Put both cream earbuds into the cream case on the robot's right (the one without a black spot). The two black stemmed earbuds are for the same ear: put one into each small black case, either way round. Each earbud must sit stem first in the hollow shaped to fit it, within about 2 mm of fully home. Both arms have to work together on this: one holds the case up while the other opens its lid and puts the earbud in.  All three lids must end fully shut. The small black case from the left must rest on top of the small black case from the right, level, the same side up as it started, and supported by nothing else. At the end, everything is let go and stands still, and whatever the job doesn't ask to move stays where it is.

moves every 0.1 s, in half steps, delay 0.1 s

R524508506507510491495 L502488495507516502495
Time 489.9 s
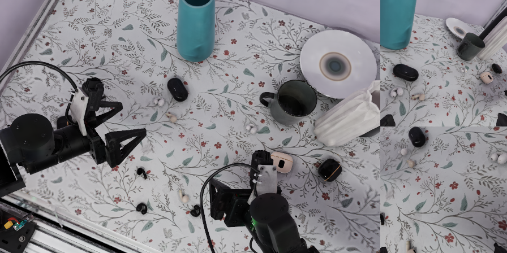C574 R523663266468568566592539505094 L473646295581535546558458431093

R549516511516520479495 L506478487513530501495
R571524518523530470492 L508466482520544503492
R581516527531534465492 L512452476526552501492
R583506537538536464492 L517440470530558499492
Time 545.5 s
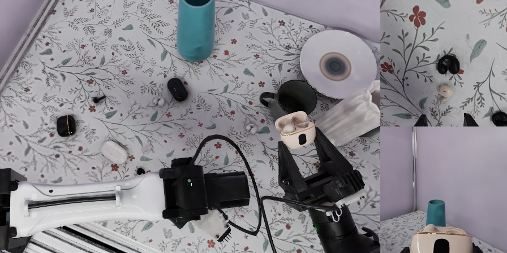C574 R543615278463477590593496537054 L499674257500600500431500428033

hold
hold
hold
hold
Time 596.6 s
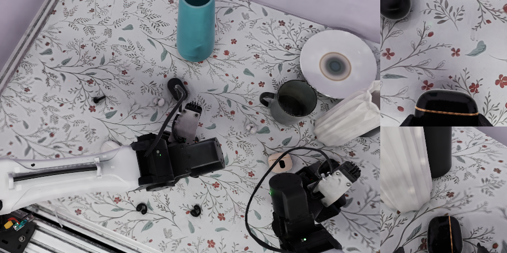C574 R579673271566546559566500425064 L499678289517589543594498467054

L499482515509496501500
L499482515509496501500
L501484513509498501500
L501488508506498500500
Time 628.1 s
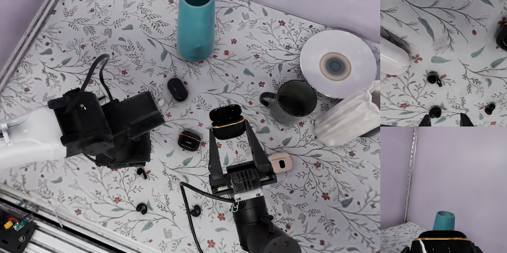C574 R516618283475466590597486522054 L473667277512599491599489511026

L486534490477474519500
L492524495483482513500
L497518499489486506500
L497520499489490504500
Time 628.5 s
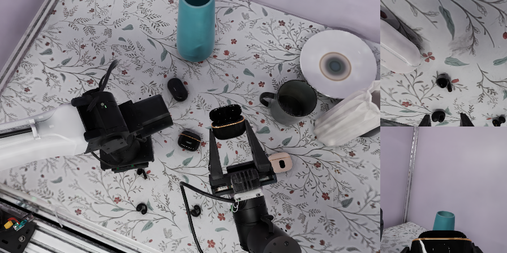C574 R516618283475466590597486522054 L471671275506599486598497518026

L497524499491490504500
L497524499491492504500
L495528498491492505500
L495528498491492505500
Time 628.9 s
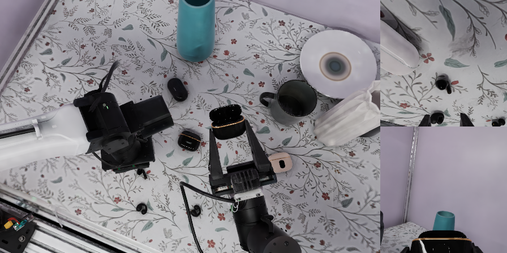C574 R516618283475466590597486522054 L472673275506599485598497519026

L495526498491492505500
L495520498491492504500
L495516498491492504500
L495516498491492504500
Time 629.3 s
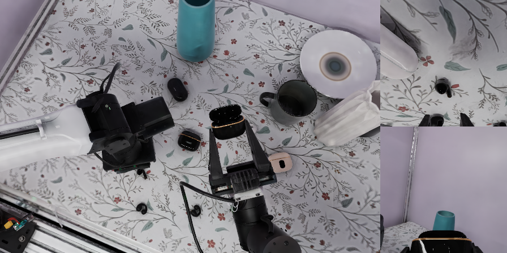C574 R516618283474466591597486522054 L472674275506599485598497520026

L495514498491494505500
L493514498491494505500
L493512498493494505500
L496506500494494502500
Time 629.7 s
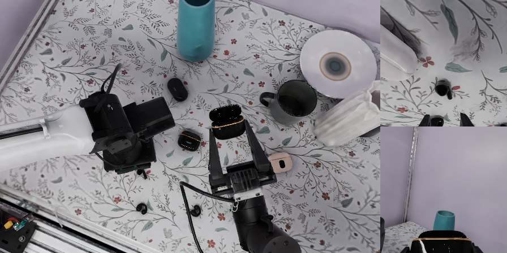C574 R516618283474466591597486522054 L472676275505598483598498521026

L495500498
L497500497
L497500497
hold
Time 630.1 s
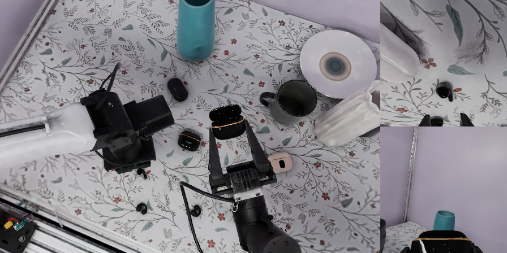C574 R516618283474466591597486522054 L471676275506598482597499523026

hold
L497514497
L497528497
L499526498500498500500
L507526502
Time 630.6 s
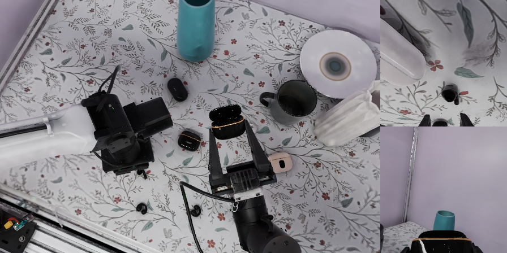C574 R516618283474466591597486522054 L469679274503598480597502524026

L514526503
L511526502500498496500
L511526500
L511522502
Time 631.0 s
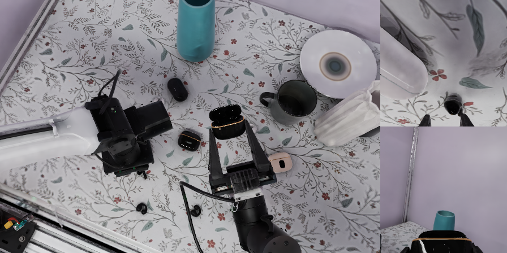C574 R516618283474466591597486522054 L469682274503598480597502525026

L513520501
L514520503
L511520502
L511516502
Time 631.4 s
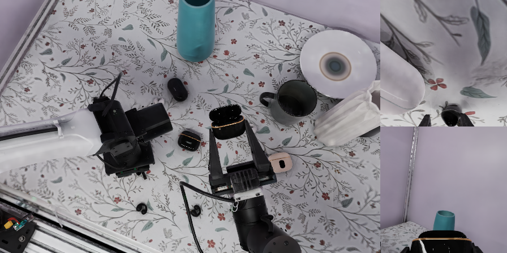C574 R516618283474466591597486522054 L470684274504598480597501525026

L511510500
L511504502
L509504501
L509504501
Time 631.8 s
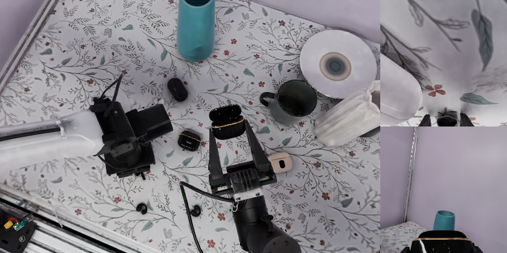C574 R516618283474466591597486522054 L470686274504598480597501526026

L509504501
L509502501
L506502500
hold
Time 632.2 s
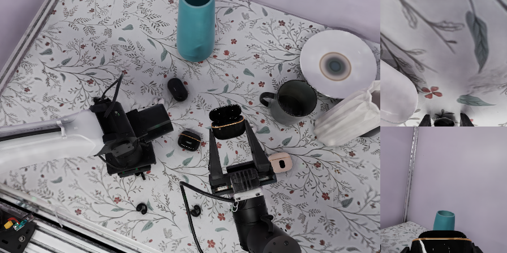C574 R516618283474466591597486522054 L470686274505598480597500526026

hold
hold
hold
L502500499
L503500497
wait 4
L504500499499502498495
L504500499499502498495
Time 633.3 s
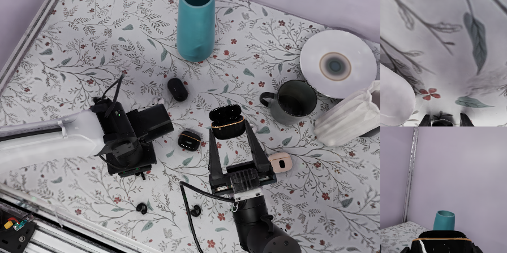C574 R516618283474466591597486522054 L471686274505598481597500526025

L501500497500502500492
L502500499500502500492
L502500499500502500492
L500500500500502500492
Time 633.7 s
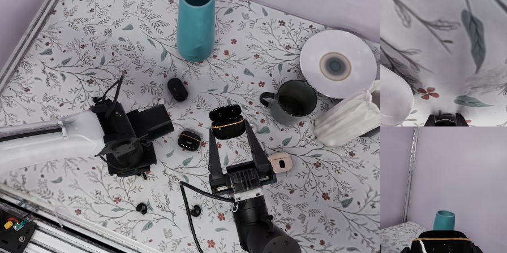C574 R516618283474466591597486522054 L471686274506598480597500526018

L500500500500500500495
L500500500500500500495
L500470500500500500506
L500440500
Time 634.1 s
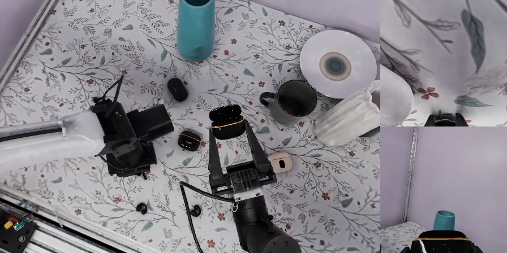C574 R516618283474466591597486522054 L471686274506598480597500526018

L500436500
L497418508509502501500
L485404512516502503500
L483384517524504502500
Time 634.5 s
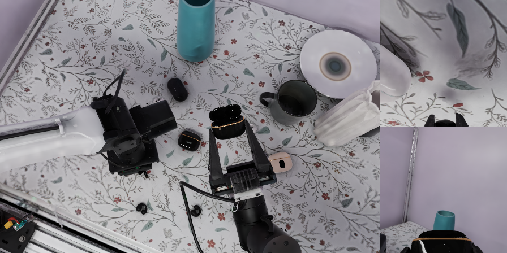C574 R516618283474466591597486522054 L472680274504598481597501525018

L482392520525502499500
L476392528533502502500
L470398533537502507500
L470406535537502507500
